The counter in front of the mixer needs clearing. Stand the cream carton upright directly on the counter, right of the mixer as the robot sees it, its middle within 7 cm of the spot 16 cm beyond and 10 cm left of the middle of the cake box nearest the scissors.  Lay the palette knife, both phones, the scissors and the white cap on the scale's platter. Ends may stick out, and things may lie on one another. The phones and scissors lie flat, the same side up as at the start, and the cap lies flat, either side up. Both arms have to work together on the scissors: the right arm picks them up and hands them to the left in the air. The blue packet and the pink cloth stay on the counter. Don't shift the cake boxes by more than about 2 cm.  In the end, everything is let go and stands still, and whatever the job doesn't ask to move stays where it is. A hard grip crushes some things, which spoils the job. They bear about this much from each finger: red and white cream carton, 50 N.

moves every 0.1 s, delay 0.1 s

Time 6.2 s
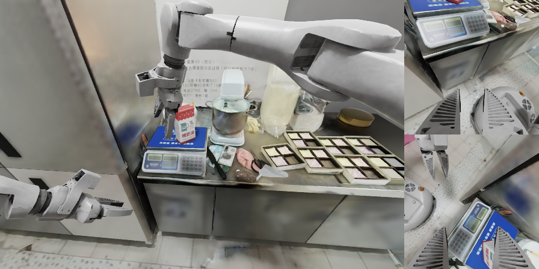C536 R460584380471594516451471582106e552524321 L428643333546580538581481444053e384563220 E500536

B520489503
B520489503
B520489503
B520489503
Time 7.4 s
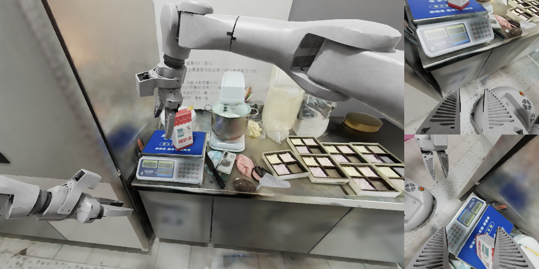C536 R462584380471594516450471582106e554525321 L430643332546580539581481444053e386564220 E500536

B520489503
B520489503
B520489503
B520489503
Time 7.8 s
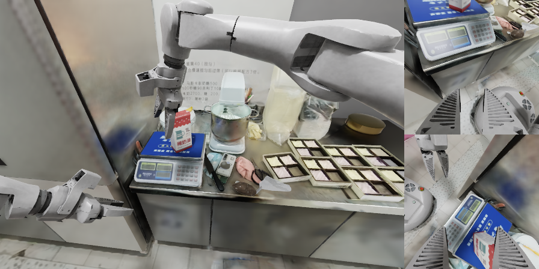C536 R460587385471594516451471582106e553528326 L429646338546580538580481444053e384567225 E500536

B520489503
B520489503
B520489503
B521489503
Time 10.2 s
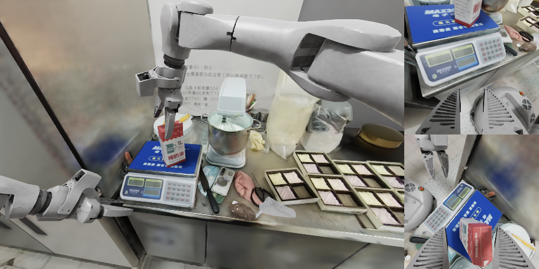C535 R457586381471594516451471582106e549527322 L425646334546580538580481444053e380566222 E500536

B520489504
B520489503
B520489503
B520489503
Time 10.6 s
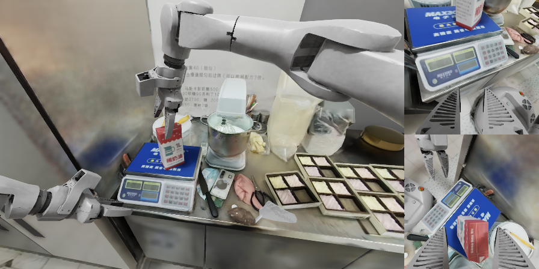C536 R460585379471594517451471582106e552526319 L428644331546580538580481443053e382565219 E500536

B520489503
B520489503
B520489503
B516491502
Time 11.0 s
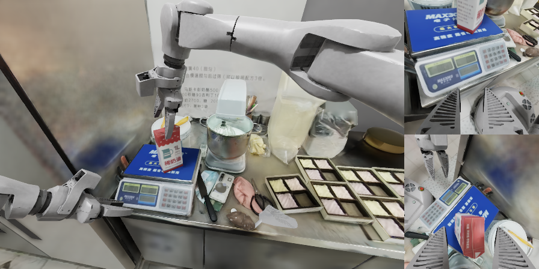C536 R461585380471594516451471582106e553526321 L429644333546580538580481444053e384565220 E500536

B512493502
B507496501
B504497501
hold
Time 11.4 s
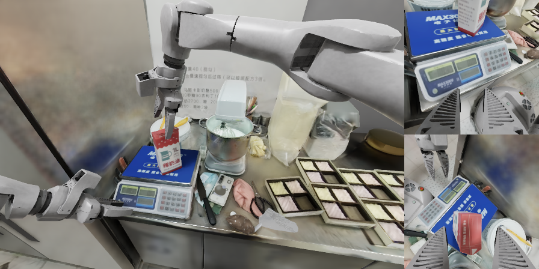C536 R459582380471594516451471582106e551523320 L427641332546580539581481444053e383561219 E500536

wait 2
R500508502499500499500
R500515504498500499500
R498526504496500498500
R498533505494500497500e476504495
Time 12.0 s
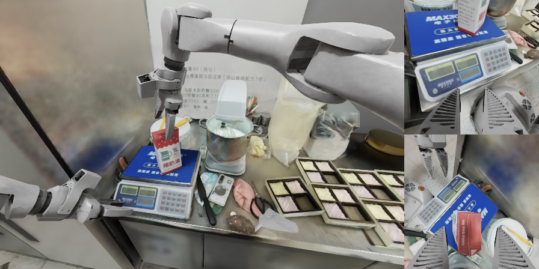C536 R459586382472595514451473583106e548524320 L427641332546580538581481444053e383561219 E500536

R496531503496500497500e481502496
R492518505
R493513501
R496513499
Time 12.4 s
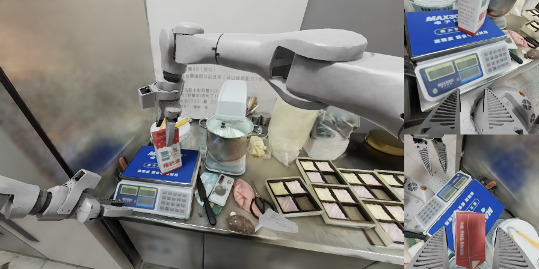C536 R457596383474596511450477584106e543525319 L427641332546580538581481444053e383561219 E500536

R497509499
R498506499e501493500
R499504500500500500494e502492501
R499496503501499500494
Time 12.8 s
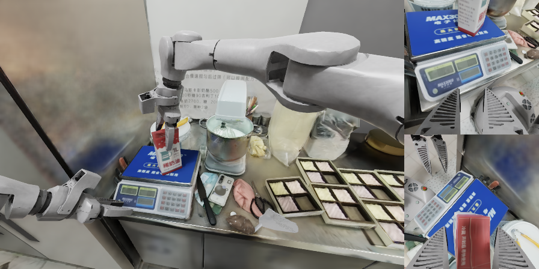C536 R457599383475596511450478584103e542526318 L427641332546580538581481444053e383561219 E500536

R499498501500499500488
R500500499500500500488
R500501498500500500488
R500500500500500500488
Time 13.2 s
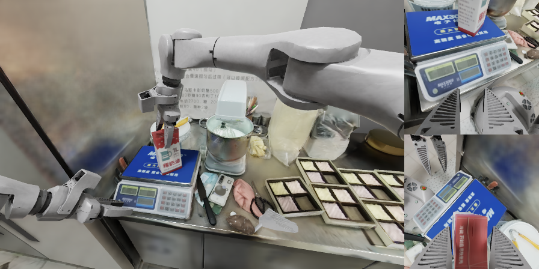C536 R457598383474596511450477583085e542525318 L427641332546580538581481444053e383561219 E500536

R500500500500500500488
R500500499500500500488
R500500499500500500488
R500500500500500500488
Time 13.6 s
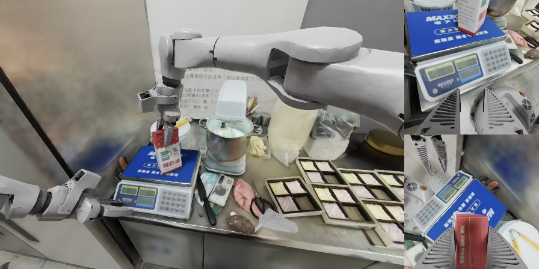C536 R457598383474596511450477583067e542525318 L427641332546580538581481444053e383561219 E500536

R500500501500500500488
R500500500500500500488
R500500500500500500494
R500500499500500500494
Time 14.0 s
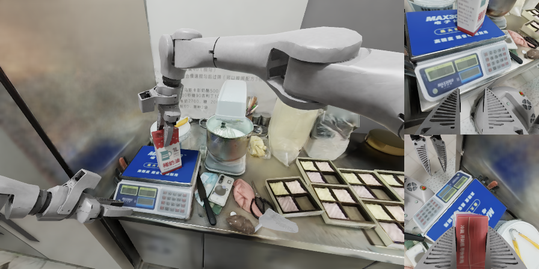C536 R457598383474596511450477583066e542525318 L427641332546580538581481444053e383561219 E500536

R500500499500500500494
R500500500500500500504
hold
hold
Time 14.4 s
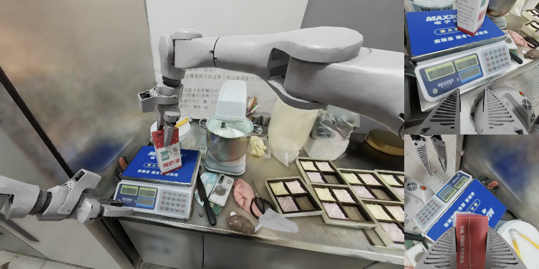C536 R457598383475596511450477583066e544523319 L427641332546580538581481444053e383561219 E500536

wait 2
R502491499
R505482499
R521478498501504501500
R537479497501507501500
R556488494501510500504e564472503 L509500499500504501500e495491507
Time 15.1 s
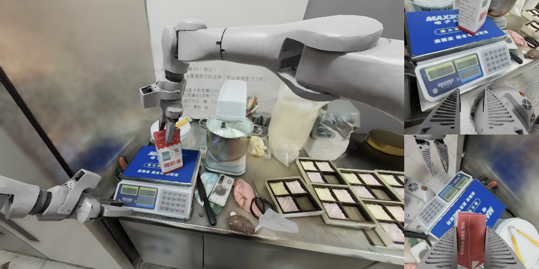C536 R466592381474596513455476586059e556518320 L428641332546580538580481443053e382560221 E500536

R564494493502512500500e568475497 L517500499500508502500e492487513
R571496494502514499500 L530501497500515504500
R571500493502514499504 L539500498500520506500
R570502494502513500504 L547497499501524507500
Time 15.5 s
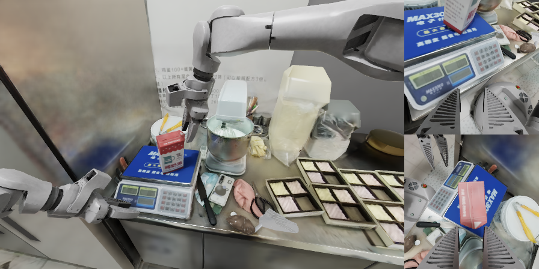C536 R488591378477596519468475591053e577513318 L438643330548583529570483430053e380555229 E500536

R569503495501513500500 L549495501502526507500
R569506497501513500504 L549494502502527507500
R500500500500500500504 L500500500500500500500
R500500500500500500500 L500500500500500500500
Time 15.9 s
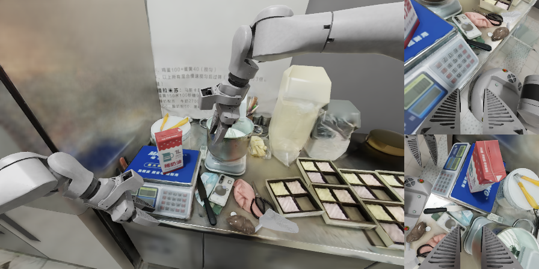C536 R509593377480595522481474595042e593513313 L453640332549585518550490414053e377549244 E500536

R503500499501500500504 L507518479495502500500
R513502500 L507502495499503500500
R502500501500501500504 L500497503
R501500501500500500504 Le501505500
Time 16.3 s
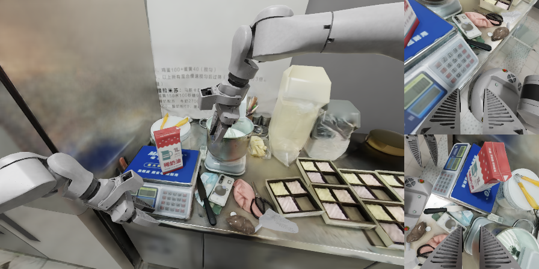C536 R511595378480595522480474594035e596516314 L457648327549586513549485414053e380551246 E500536

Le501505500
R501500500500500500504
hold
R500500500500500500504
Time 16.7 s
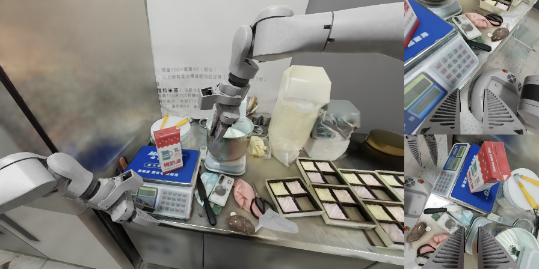C536 R511595378480595522480474594025e596516314 L457648328549586513549485414053e380552245 E500536

R500500500500500500504
hold
R500500500500500500504
hold
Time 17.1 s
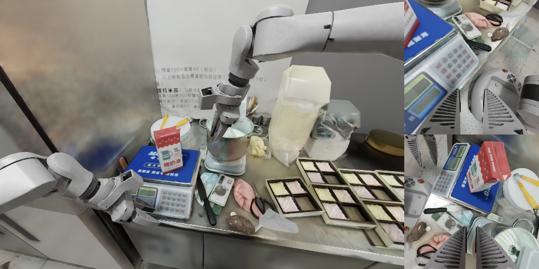C536 R511595378480595522480474594016e596516314 L457648327549586513549485414053e380552245 E500536

R500501500500500500504
R500501500500500500504
hold
R500500500500500500504
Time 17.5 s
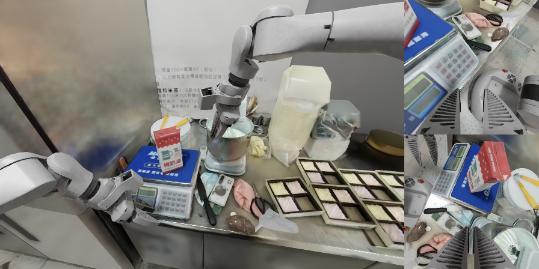C536 R511595378480595522480474594007e596516314 L457648327549586513549485414053e380552245 E500536

hold
R500500500500500500504
R500500500500500500504
hold
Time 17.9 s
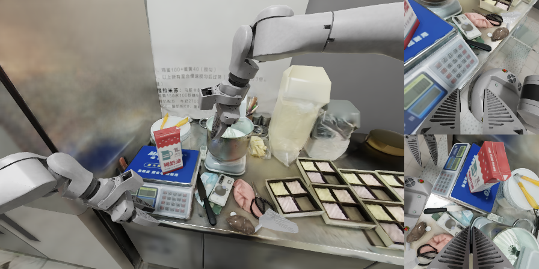C536 R511595378480595522480474594000e596515314 L457648327549586513549485414053e380552245 E500536

R500500501500500500504
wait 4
R500492500500500500540
R500484500500500500540
R489475502500498500540
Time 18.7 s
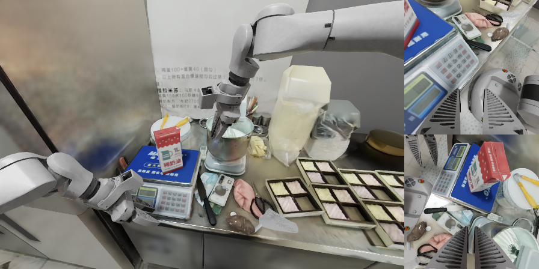C536 R511592378480595522480474594039e594514315 L457648327549586513549485414053e380552245 E500536

R477470503500496501540
R457477505501493502540
R445488507501491502540
R439497506500490501528
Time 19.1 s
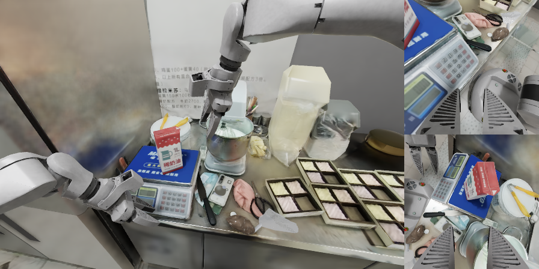C536 R495585381476595521472473592094e583511318 L457648327549586513549485414053e380552245 E500536

R438501506500490501515
R441501505500490502505
R445501504499491502500
R457501503499493501500
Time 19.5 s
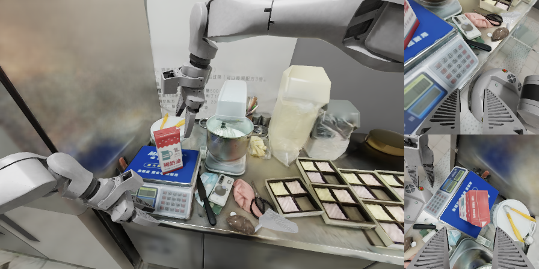C536 R476584383472594518463472588102e569513321 L457648327549586513549485414053e380552245 E500536

R466501501500495501500
R477501500500496501500
R485501499e487496499
R491500499e492493498
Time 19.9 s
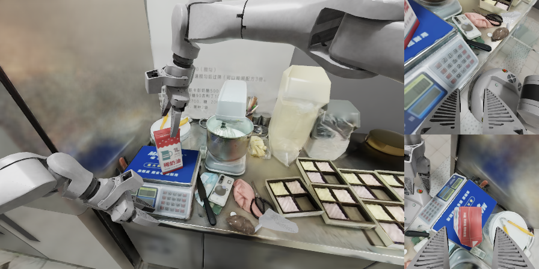C536 R466586384471594516458473587103e559515321 L457648327549586513549485414053e380552245 E500536

R494497501
R496497501
R498499500
hold
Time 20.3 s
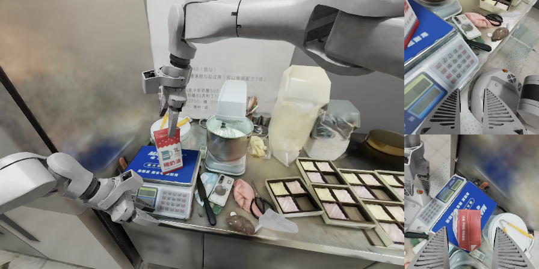C536 R465585384471594516458472586103e557514321 L457648327549586513549485414053e380552245 E500536

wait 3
R498508500498499500500
R496515501497499499500
R495527500495499498500
R493532500494498497500
